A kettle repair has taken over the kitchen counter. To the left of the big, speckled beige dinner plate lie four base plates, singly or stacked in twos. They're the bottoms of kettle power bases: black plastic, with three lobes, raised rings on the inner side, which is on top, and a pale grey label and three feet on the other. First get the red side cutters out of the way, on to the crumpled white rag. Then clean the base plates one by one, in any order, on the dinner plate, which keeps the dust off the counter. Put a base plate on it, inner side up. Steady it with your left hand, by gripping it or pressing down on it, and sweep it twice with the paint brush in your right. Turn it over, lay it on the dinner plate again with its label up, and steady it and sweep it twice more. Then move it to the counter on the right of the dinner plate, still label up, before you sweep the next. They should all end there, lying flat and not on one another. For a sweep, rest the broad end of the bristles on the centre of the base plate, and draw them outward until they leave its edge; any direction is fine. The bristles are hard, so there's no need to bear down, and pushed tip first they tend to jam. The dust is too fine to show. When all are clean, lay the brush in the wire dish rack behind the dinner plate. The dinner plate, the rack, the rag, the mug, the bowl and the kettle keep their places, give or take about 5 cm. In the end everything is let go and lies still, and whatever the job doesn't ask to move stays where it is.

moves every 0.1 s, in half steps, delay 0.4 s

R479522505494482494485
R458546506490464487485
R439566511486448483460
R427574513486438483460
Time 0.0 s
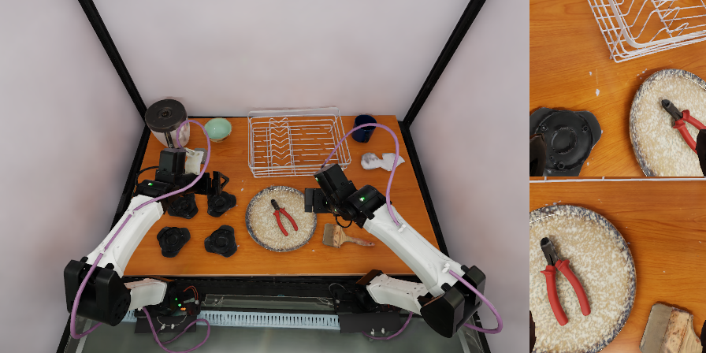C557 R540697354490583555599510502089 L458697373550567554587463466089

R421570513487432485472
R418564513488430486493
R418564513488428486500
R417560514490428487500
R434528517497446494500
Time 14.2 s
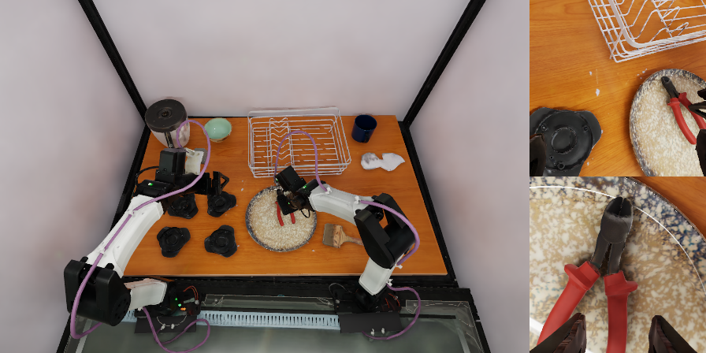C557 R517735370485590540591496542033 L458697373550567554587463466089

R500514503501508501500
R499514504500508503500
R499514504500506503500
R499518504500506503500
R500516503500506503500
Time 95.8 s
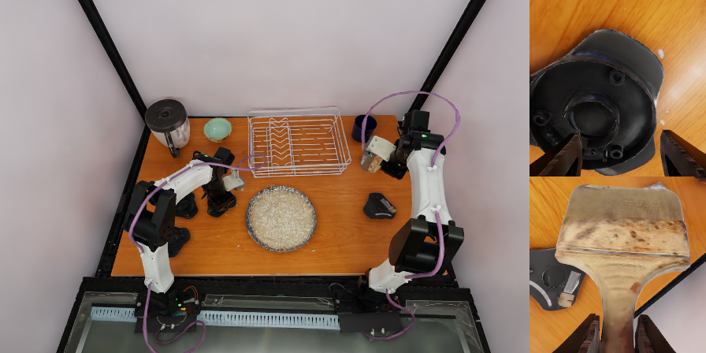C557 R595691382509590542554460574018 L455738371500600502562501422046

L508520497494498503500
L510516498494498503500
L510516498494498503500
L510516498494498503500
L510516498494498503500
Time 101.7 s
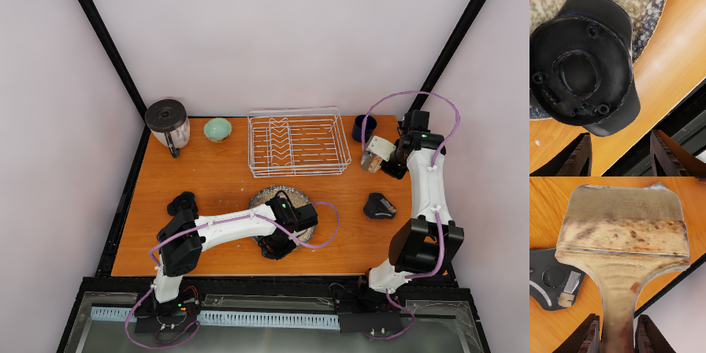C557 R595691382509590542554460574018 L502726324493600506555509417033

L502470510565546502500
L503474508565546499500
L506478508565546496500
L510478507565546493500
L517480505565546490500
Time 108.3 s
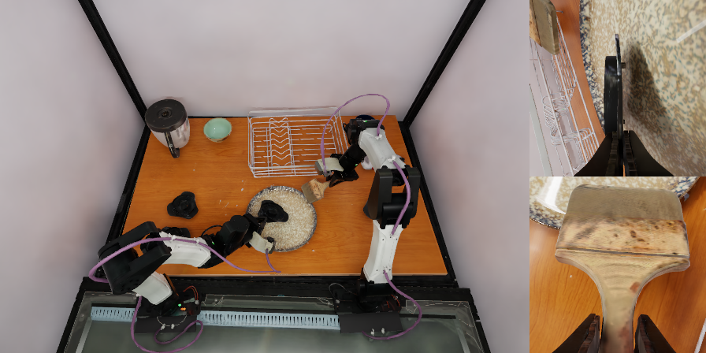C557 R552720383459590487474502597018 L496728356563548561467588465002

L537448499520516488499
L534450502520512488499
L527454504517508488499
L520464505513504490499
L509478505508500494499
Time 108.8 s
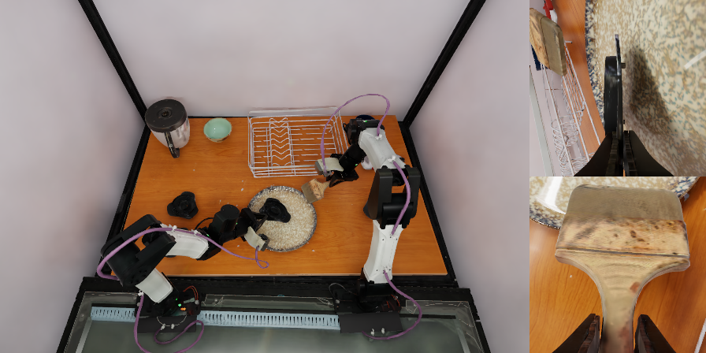C557 R552720383459590487474502597018 L498728356573546551463589472002

L501490504
hold
hold
L496504501
L496504501
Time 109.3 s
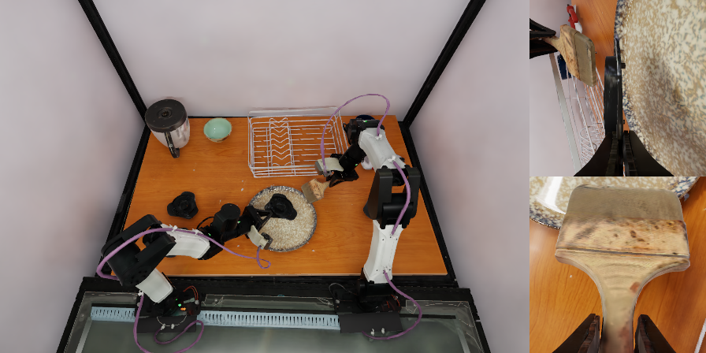C557 R552720383459590487474502597018 L502722356577538551467592481002

L496504501
L496504501
L496504501
L496504501
L497504500
L497504500
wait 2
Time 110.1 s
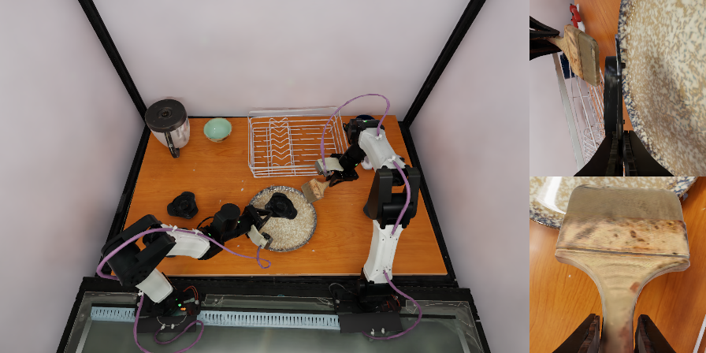C557 R552720383459590487474502597018 L502722357577538552467593481002

hold
L499524499494500503508
L497544497492500506500
L494566494486500512500
L490574490485500513500
L487564488486500512500
L486558486487500510500
L483554486487500510500
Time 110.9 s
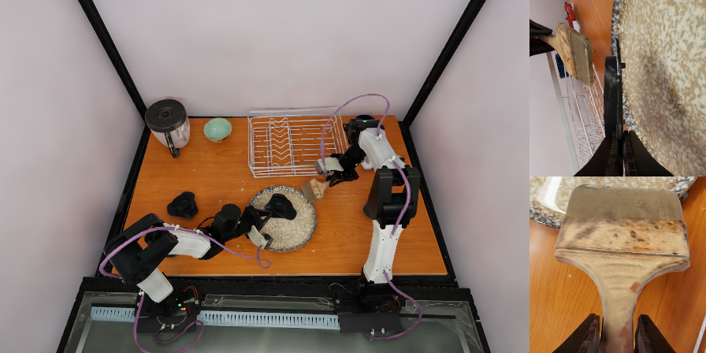C557 R552720383459590487474502597018 L501727356575542551464591478002

L478562482485500513500
L476564479483500514500
L474566475482502516500
L475566474482502516500
L474566472482502516500
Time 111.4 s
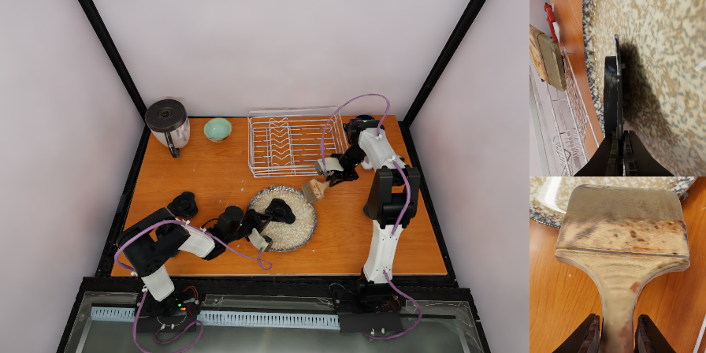C557 R552720383459590487474502597018 L502732357575544550463590476002

L475564471482502516500
L474564472481502517500
L474564472481502517500
L474564472481502517500
L475564471481502517500
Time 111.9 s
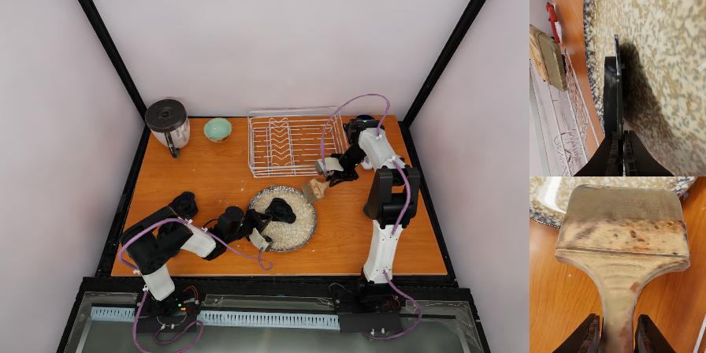C557 R552720383459590487474502597018 L502732357575543550464590477002

L477560472483502517500
L481550476485502516508
L483544481486502514500
L487536485488502513500
L490528487490502510508
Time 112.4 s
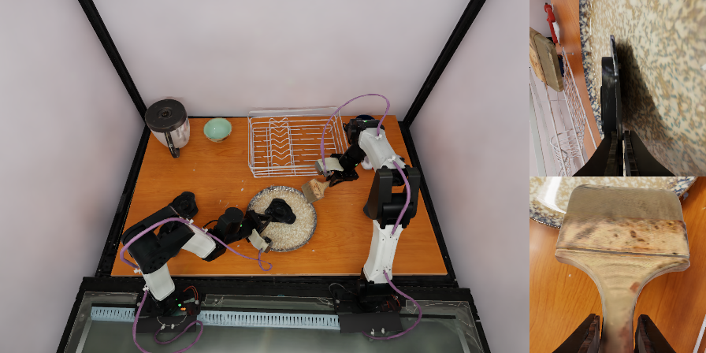C557 R552720383459590487474502597018 L501734356575544550463590476004

L491524489492500509500
L491520492493500507500
L496508496499500504508
L496506499
L497504500
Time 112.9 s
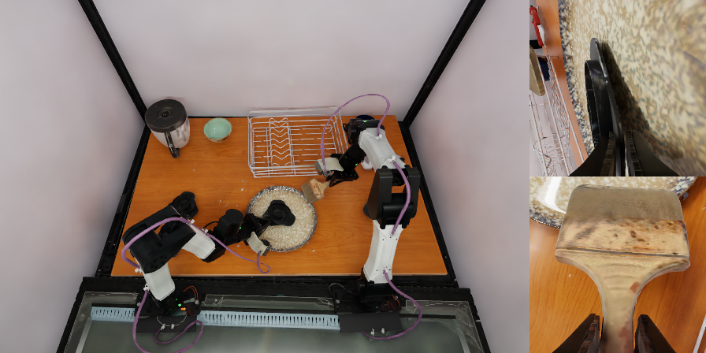C557 R552720383459590487474502597018 L499738354573550547459587472006

L500498503
L500496503503500500508
L501496504
L501494504
L503490506
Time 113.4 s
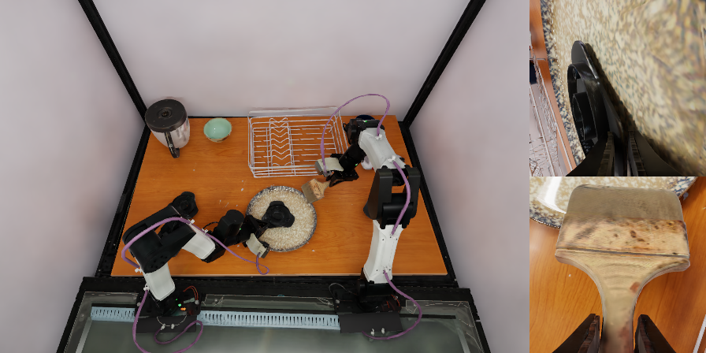C557 R552720383459590487474502597018 L499740353572552546457585470007

L504490504
L503490506
R472504489500492500490 L504492504
R444508480500484500490 L503492506
R419514469501476499490 L504492504
R430514469500478500490 L503492506
R431516465499480499490 L503492506
R434510467500482500490 L503492506
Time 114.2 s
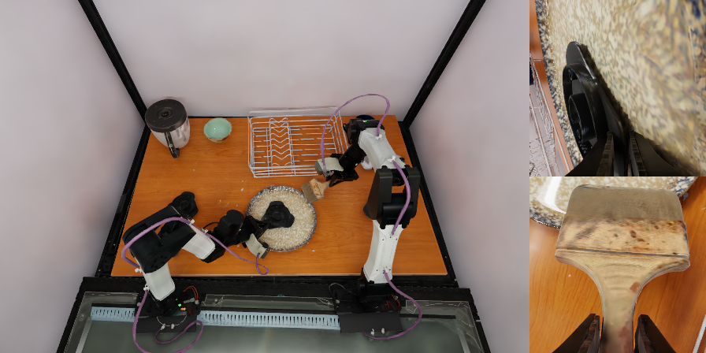C557 R550720383459590487472501596018 L498741353571553545456585470008

R424512463500478500490 L503492506
R439510466499482499490 L504492504
R436518463499482499490 L503492503
R437528464496484499490 L501494504
R451528470496488499490 L501494504
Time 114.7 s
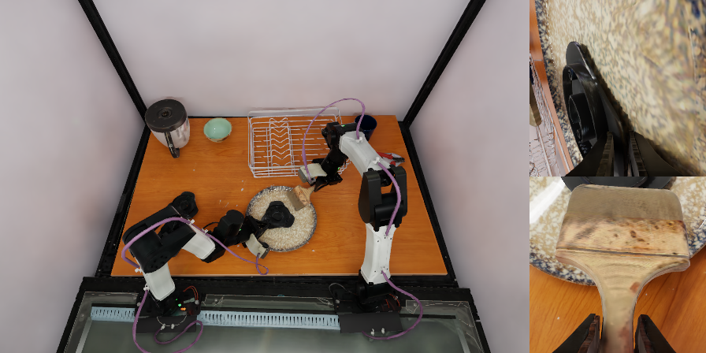C557 R535722378462591481457500590018 L498741353571553545456585470008

R468538475496492499490 L501494504
R490552479494498497490 L503494503
R503548483494502497490 L503496503
R503536489494502497490 L503496503
R503522494 L503494503
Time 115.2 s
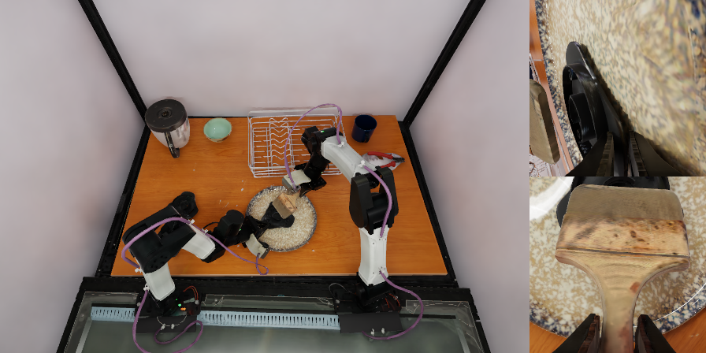C557 R523723374464591479445498584018 L498741353571553545456585470008

R503518494 L503496503
R520518502494508497490 L503496503
R536518509494514497490 L503496503
R550518515494518497490 L503496503
R560520519493522499490 L503496503
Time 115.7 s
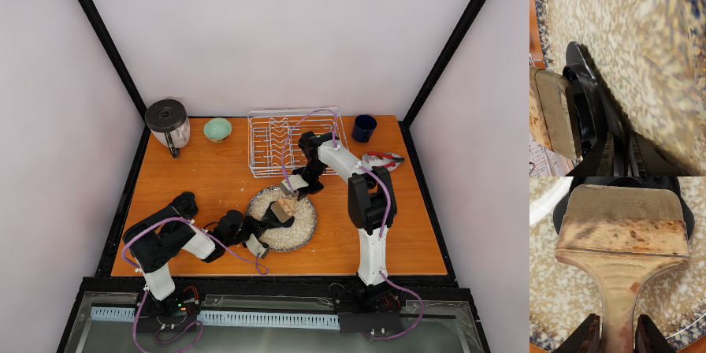C557 R523727373464591478445499584018 L498741353571553545456585470008

R561518517494522497490 L501496501
R560516516494520497490 L501496501
R555514514494520497490 L501496501
R554512513493518499490 L501496501
R536478509493512499490 L501496501
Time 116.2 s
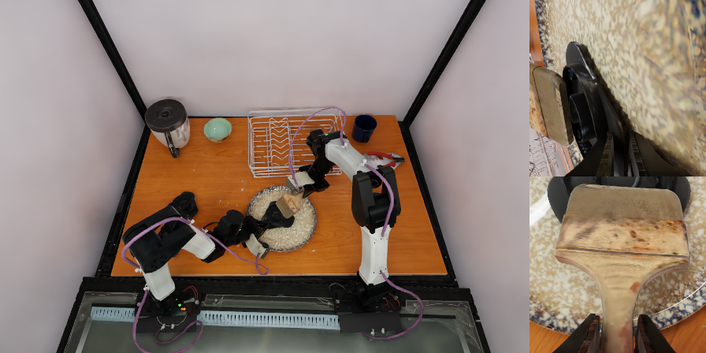C557 R531727377462591482454499589018 L498741353571553545456585470008

R516444504493506499490 L501496501
R474450486494492500490 L501496501
R443474464493482499490 L501496501
R422508439489474497490 L501496501
R434512445490478499490 L501496501
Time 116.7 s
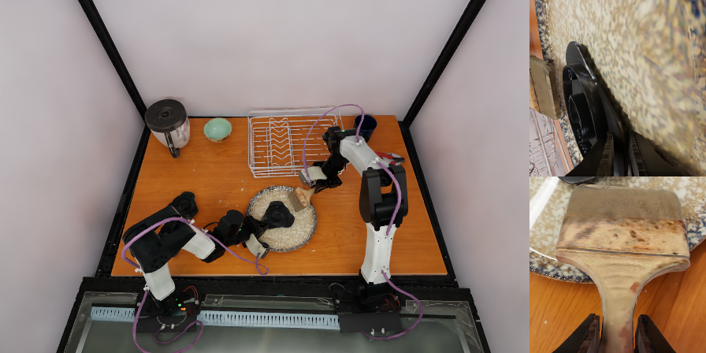C557 R540725382461591486464499593018 L498741353571553545456585470008

R441524446490480499490 L501496501
R445534450493482499490 L501496501
R458528463496486499490 L501496501
R470534474497490500490 L501496501
R487538485 L501496501
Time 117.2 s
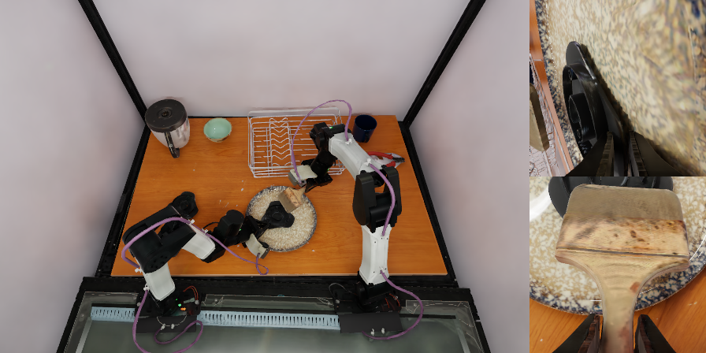C557 R528722377463591480451499587018 L498741353571553545456585470008

R501536490 L501496501
R501526493 L501496501
R501518496 L501496501
R503516497 L501496501
R520516505499506499490 L501496501
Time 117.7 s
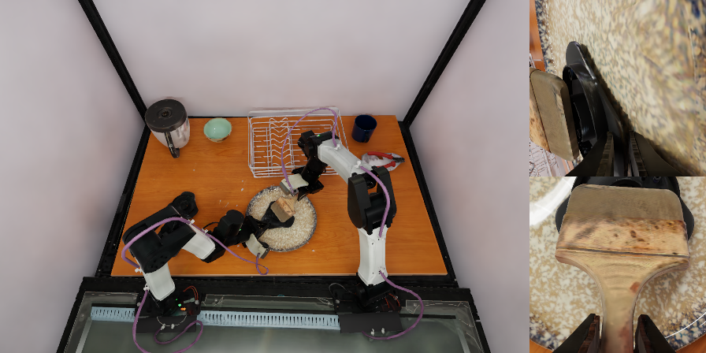C557 R523727372464590477446500584018 L498741353571553545456585470008

R536516515499512499490
R549516522499516496490
R560516527499520496490
R564514528500520494490
R564512526500520494490
